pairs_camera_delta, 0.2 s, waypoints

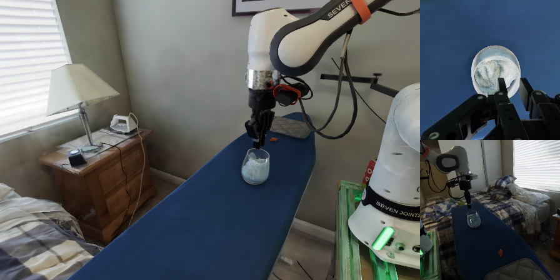R 148 9 668, 3 90 43, -63 35 -69, 21. Camera 439, -2 -90 -44

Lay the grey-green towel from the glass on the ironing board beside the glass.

position x=+4 y=+4 z=+14 rotation rx=+0.3 ry=-0.7 rz=+0.3 grip=+1
